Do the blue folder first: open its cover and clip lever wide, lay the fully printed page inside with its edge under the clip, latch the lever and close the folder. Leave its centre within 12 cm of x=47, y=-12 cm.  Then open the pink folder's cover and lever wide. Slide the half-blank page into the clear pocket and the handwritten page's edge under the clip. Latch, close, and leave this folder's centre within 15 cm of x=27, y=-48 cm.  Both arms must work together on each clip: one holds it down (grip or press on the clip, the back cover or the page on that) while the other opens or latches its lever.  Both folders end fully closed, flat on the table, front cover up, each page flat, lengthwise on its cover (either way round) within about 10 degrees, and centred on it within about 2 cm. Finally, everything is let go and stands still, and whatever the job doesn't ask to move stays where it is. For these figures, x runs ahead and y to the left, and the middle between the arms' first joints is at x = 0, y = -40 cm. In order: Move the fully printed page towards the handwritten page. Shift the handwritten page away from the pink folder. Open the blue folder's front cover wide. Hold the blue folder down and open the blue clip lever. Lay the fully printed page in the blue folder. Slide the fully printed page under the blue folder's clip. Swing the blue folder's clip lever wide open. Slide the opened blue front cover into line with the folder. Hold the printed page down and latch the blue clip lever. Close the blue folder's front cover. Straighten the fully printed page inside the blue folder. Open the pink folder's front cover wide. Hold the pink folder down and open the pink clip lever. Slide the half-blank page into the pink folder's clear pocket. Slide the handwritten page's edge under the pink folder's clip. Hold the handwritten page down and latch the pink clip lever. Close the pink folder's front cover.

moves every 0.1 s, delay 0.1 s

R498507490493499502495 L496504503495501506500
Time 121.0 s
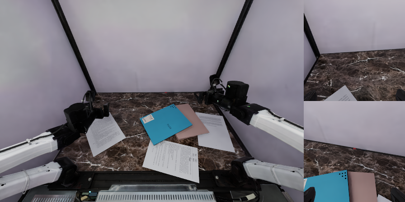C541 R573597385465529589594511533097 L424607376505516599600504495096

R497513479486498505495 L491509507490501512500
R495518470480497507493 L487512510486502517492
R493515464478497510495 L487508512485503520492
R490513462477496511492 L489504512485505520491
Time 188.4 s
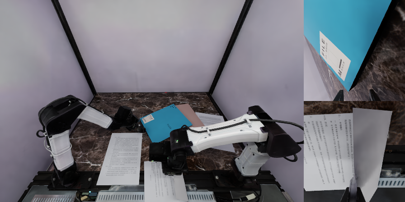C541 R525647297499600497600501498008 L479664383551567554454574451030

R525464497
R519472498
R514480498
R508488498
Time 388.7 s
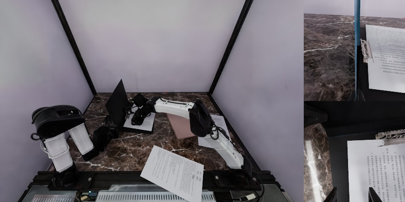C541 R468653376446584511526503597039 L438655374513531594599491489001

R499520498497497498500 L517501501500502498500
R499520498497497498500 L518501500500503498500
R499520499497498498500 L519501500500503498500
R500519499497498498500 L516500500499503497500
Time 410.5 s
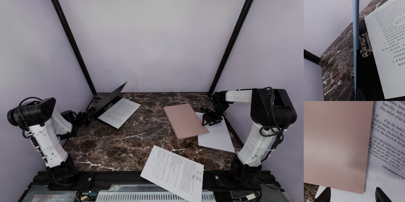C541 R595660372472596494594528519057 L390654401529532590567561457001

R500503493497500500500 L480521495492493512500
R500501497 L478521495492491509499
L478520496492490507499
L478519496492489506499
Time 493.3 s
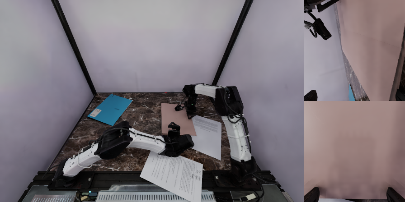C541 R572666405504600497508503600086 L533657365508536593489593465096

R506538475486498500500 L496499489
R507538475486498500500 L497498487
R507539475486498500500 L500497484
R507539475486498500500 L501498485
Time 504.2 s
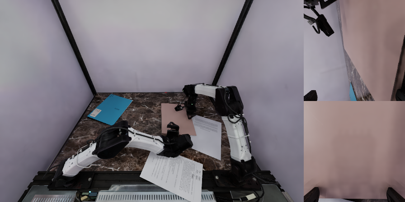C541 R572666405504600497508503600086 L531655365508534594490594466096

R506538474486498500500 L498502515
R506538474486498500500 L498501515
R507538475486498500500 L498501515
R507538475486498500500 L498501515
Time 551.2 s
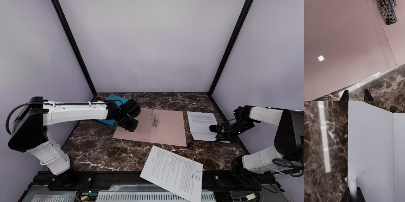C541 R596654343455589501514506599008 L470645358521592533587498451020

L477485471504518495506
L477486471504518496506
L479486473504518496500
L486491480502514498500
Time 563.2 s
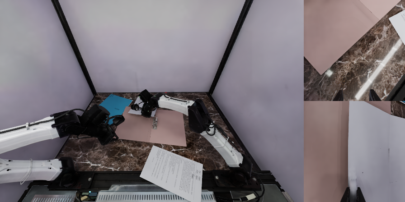C541 R484657399465587534521472594008 L452635337539587530563498423031

R499498501
R493502499502500501493
R486507495504500500493
R481511494506501500493
R478513492507501500493
R478509492506501501493
R483505495504501502493
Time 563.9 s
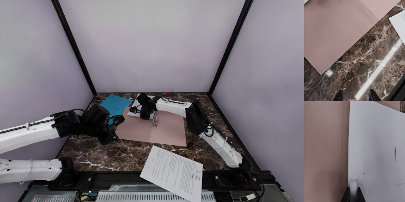C541 R480662397467587536520469593008 L452635337539587530563498423031

R489503498502502503493
R491502500501502503493
R491502499501502503493
R492501499501501503493
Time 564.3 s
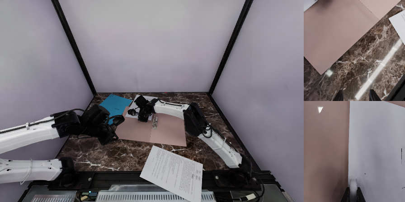C541 R478664395467587537520469593008 L452635337539587530563498423031

R493504498
R493506498
R494507497
R495508496
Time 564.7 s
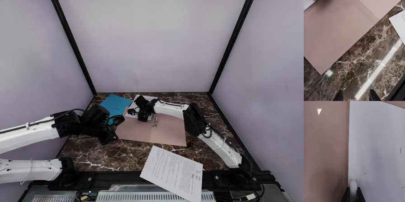C541 R477664396466586538521468592008 L452635337539587530563498423031

R496508495
R497508495
R497508495
R497507495
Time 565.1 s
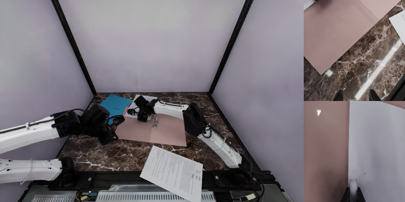C541 R477665396465586538522468592008 L452635337539587530563498423031

R499505496
R500505496
R501505497
R502504497
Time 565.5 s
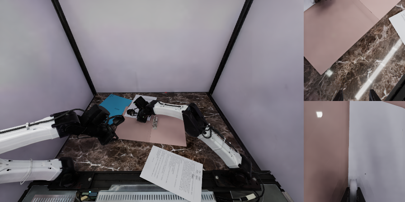C541 R476665396464585539523467592008 L452635337539587530563498423031

R502504497
R502504497
R502504497
R502504497
R502504497
R502504497
R502504497
R503504498
R503504498
R503503498
R503503498
R503503498
R503503498
R503503498
R503502502499500498515
R504500505499500498515
R504500505499500499513
R502501505
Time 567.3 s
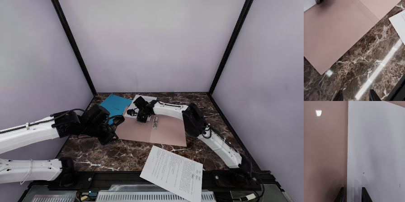C541 R476665396465585539522467592021 L452635337539587530563498423031

R502501505
R502501505
R502494505
R502487504
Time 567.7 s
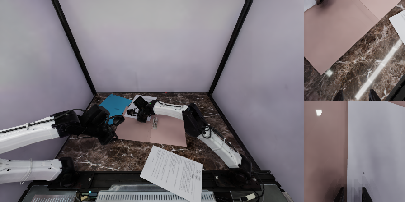C541 R476665396466585539522467592021 L452635337539587530563498423031

R503477503
R503466504
R501456506502500503500
R499446508503500505500
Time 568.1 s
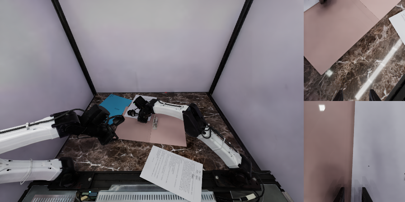C541 R479665393470589535520470593021 L452635337539587530563498423031

R494447512505501507500
R492452514506501509500
R492462514507501509500
R492468514506501508500
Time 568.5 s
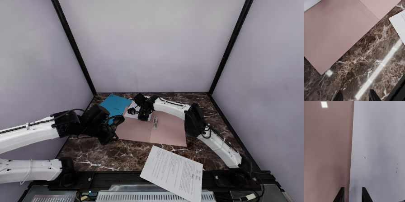C541 R480660392472590533519472594021 L452635337539587530563498423031

R491467515507501509500
R489463516508501510500
R488465516508501510500
R489466513507501509500
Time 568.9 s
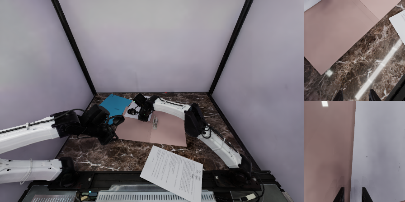C541 R480660392472590533519472594021 L452635337539587530563498423031

R491468511506500508500
R494472508505500506500
R497479506503500504500
R499490503
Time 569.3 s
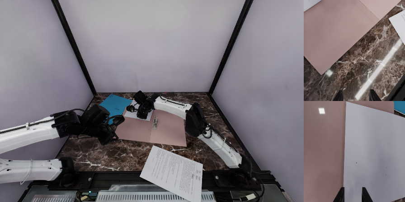C541 R477653394466587537521469593021 L452635337539587530563498423031

R501501501
R503510499
R503512497498500498500
R503511497498500498500
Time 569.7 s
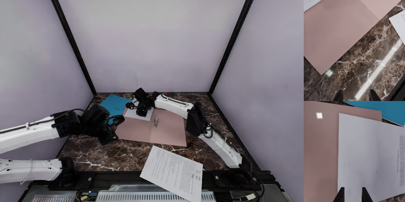C541 R476649396464585539522467592021 L452635337539587530563498423031

R503511497498500498500
R503509498
R502507498
R502506499
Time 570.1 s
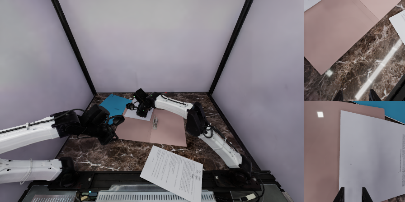C541 R477651395465586538522468592021 L452635337539587530563498423031

R501502500
hold
R499498501
R499498501
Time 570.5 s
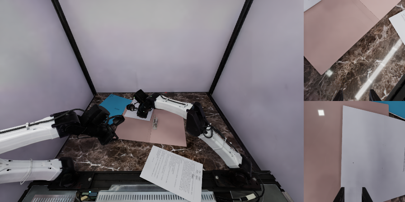C541 R477653395466586537521469593021 L452635337539587530563498423031

R499498501
R511499499496507501506
R523499496492514501506
R534499495488520501509
R537494495488524503506
R538491495487525504509
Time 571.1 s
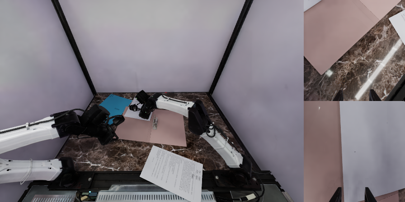C541 R484655394470589535531475592030 L452635337539587530563498423031

R539495492486526503506
R534498492487524503509 L508503513500497500500
R532502491487523501506 L515507526501494500500
R529504489488520500500 L521508535501492500500
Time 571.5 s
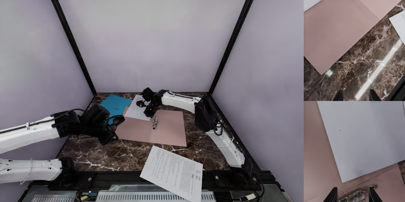C541 R495652394474591532552485584041 L453636338539587530564498423031

R529503489488520500506 L526507542502490498500
R530502489489519499506 L528501546504489496500
R529500490489519499500 L528495546506488494500
R529500490490519499506 L529495548506488495500
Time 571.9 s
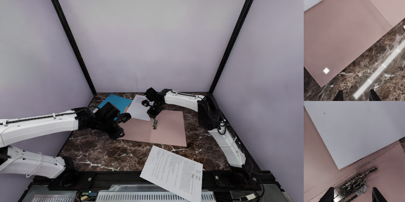C541 R502653392479594527566493575048 L458642348533589530569498428031

R530501489489519499506 L529498548506488496500
R531503488489518499500 L527500546505488496500
R530501489489519499506 L526500547505487496500
R530501489489519499505 L525500547505487496500
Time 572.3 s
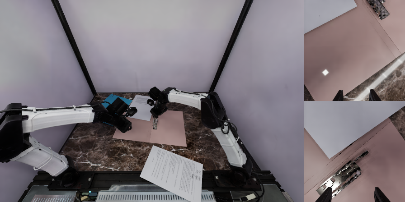C541 R510653391482596523577499563055 L466644360531588535576499435031

R529501489490519498500 L525499546505487497500
R530502487490519498506 L524501546505487497500
R531502486489519497506 L524502546505487497500
R530502487489519497500 L522502545505487497500
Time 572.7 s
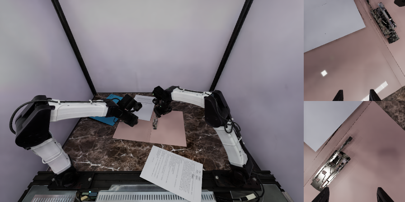C541 R517653390485597519587503549062 L474646372529587540582499442031

R530502488489519497506 L522502545505487498500
R531504487489519497505 L522502545505487498500
R530505485489519497500 L522502544504487498500
R530505485489519497506 L521504544504487498500
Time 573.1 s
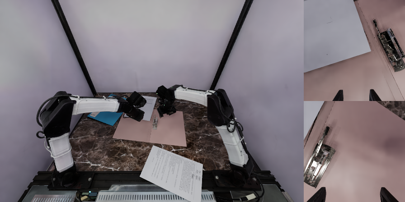C541 R525654389489598514594506533069 L481649385526586545587500450031

R530505486490519496506 L519505544503487499500
R530505486490519496500 L517506541503487499500
R531507486490519496505 L516507540502487500500
R531508485490519496505 L515509538502487501500
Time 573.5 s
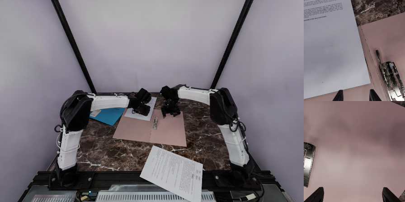C541 R532655387491599510598507516075 L489650398524583550591499459031

R530508485490519496500 L514509537502487501500
R528509486490519496506 L513510537501487501500
R527510486490519496506 L512511537501487501500
R526511486490518495500 L511511536501487502500
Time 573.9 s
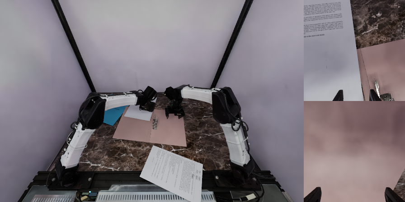C541 R539657386494600505600506498083 L497653411521581554594498467031

R521520486491513496500 L503509523500489503500
R515529487493508496500 L495508509499492504500
R509529488494504497500 L489506499497495504500
R505524492496502497500 L491501499499496503500
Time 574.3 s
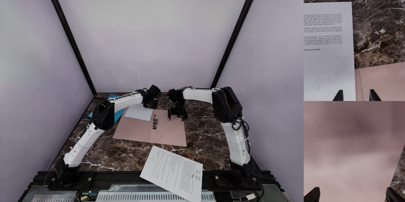C541 R544661384496600501599504487084 L501655419518581556596497474031

R502520495497502498500 L493499500500496502500
R503521494497502497500 L494498502501497501500
R507527488493502495500 L496497502501497501500
R510531483491501494500 L497497502
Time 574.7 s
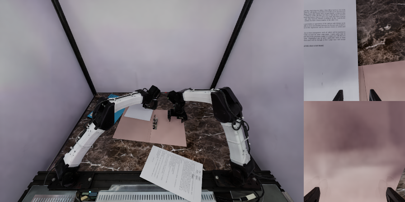C541 R544665384495600502599506486084 L499656418514582555597499476031

R512533480489501492500 L498497501
R513536478488501492500
R513535478488501492500
R512530480489501492500
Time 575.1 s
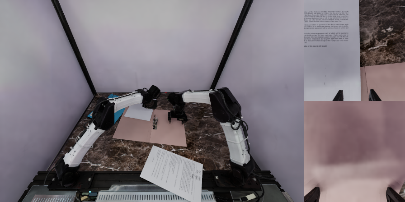C541 R545667383496600500599504486084 L498656418513582556597500478031

R513532479488501492500
R514535477487501491500
R515537476487501491500
R516539474486501490500
R517542473485501490500
R517542472485501490500
R517542472485501490500
R517542472485501490500
R517542473485501490500
R517542473485501490500
R517542472485501490500
R517542472485501490500
R517542472485501490500
R517542472485501490500
R517542472485501490500 L501510501
R517542472485501490500 L502518501
R517542472485501490500 L502524501
R517542472485501490500 L502527501
R517542472485501490500 L502526501
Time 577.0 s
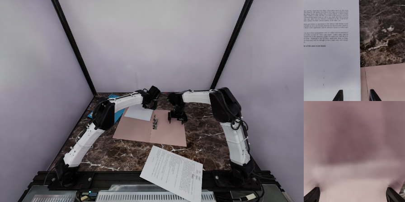C541 R545667383496600500599504486084 L498657418513581557597500478032

R517542473485501490500 L502525501
R517542472485501490500 L502527500
R517542472485501490500 L501529500
R517542473485501490500 L501527500
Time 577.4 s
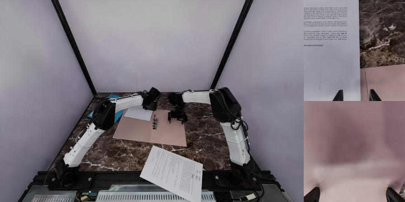C541 R545667383496600500599504486084 L499660419514581557597499478032

R517542472485501490500 L500527499
R517542472485501490500 L500526499
R517542472485501490500 L500523499
R517542472485501490500 L500520499
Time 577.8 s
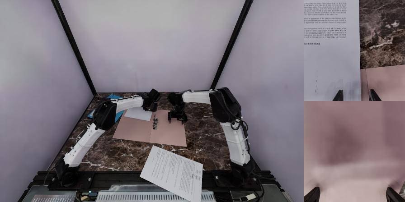C541 R545667383496600500599504486084 L499663419514581557597499478032

R517542472485501490500 L500518499
R517542472485501490500 L499518498
R517542472485501490500 L499517498
R517542472485501490500 L499517498
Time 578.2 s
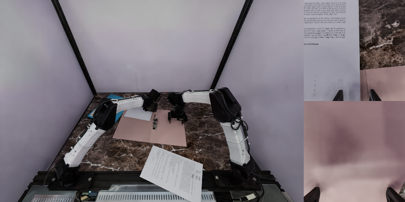C541 R545667383496600500599504486084 L499664419514581557597499478032

R517542472485501490500 L499515499
R517542472485501490500 L500512499
R517542472485501490500 L500506499
R517542472485501490500
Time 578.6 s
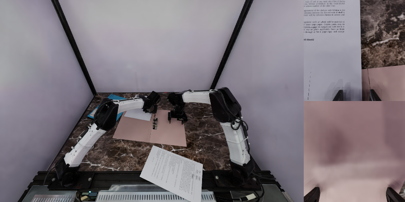C541 R545667383496600500599504486084 L498668418513582556597500478032

R517542472485501490500 L501497500
R517542472485501490500 L501496500
R517542472485501490500 L501497500
R517542472485501490500 L501497500
R517542472485501490500 L501497500
R517542472485501490500 L501497500
R517542472485501490500 L501497500
R517542472485501490500 L501497500
R517542473485501490500 L501497500
R517542472485501490500 L500497500
R517542472485501490500 L500497500
R517542472485501490500 L500497500
R517542473485501490500 L500498500
R517542472485501490500 L500498500
R517542472485501490500 L501498500
R517542472485501490500 L500500500
R517542472485501490500 L500502500
R517542472485501490500 L500505500
R517542472485501490500 L501507500
R517542472485501490500 L501508500
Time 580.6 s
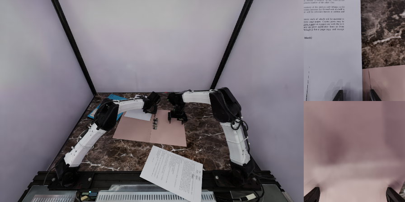C541 R545667383496600500599504486084 L498669418513582556597500478032

R517542472485501490500 L500500500
R517542472485501490500
R517542472485501490500
R517542473485501490500
R517542472485501490500 L500500500500500500469
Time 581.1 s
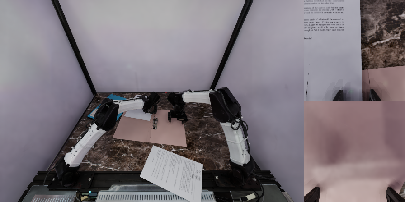C541 R545667383496600500599504486084 L499669419513581557597500478032

R517542472485501490500 L500500500500500500469
R517542472485501490500 L500500499500500500483
R517542472485501490500 L500501499500500500493
R517542472485501490500 L500501499500500500493
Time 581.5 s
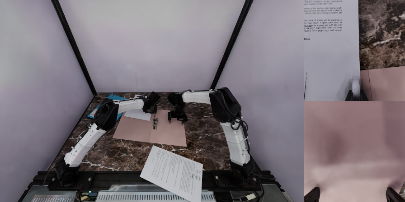C541 R545667383496600500599504486084 L499668419513581557597500478008

R517542473485501490500 L500501499500500500493
R517542472485501490500
R517542472485501490500
R517542472485501490500
R517542472485501490500
R517542472485501490500
R517542472485501490500
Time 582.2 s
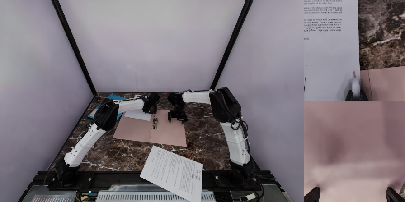C541 R545667383496600500599504486084 L499669419513581557597500478008

R517542473485501490500
R517542472485501490500
R517542473485501490500
R517542472485501490500
R517542472485501490500 L499498499506500499493
R517542472485501490500 L499496498513500498493
R517542472485501490500 L498494497519500497493
R517542473485501490500 L498493500523500497493
R517542472485501490500 L501493504519499497493
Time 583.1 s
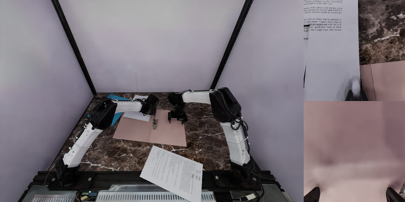C541 R545667383496600500599504486084 L497668417517575564597498477008

R517542472485501490500 L503493507513499498493
R517542473485501490500 L503494508508498500493
R517542473485501490500 L503494507506499500493
R517542472485501490500 L503495506505499500493
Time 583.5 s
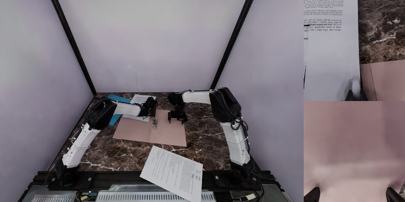C541 R545667383496600500599504486084 L497667417518569571597499476008

R517542472485501490500 L503496505505499500493
R517542472485501490500 L503497504504499500493
R517542472485501490500 L502499502
R517542472485501490500 L503502500
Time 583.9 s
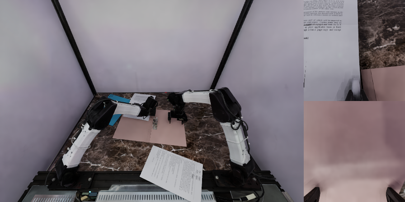C541 R545667383496600500599504486084 L497666418517566574597500477008

R517542472485501490500 L502503499
R517542472485501490500 L502504499
R517542473485501490500 L501505499
R517542472485501490500 L500505500
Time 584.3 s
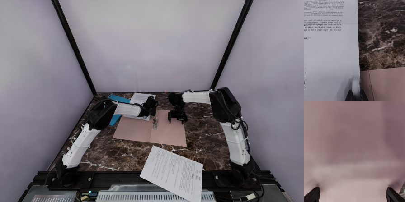C541 R545667383496600500599504486084 L498665418517565574597500477008

R517542472485501490500 L500504500
R517542472485501490500 L500503500
R517542473485501490500
R517542472485501490500
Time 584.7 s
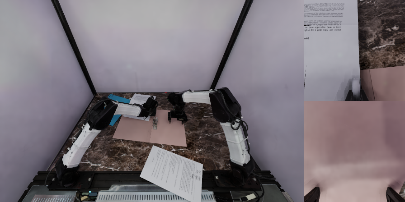C541 R545667383496600500599504486084 L497666418517565574597500477008

R517542472485501490500
R517542473485501490500
R517542472485501490500
R517542472485501490500
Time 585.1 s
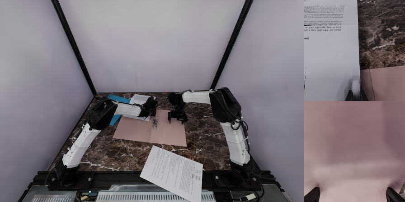C541 R545667383496600500599504486084 L497666418517565574597500477008

R517542472485501490500
R517542472485501490500
R517542472485501490500
R517542472485501490500
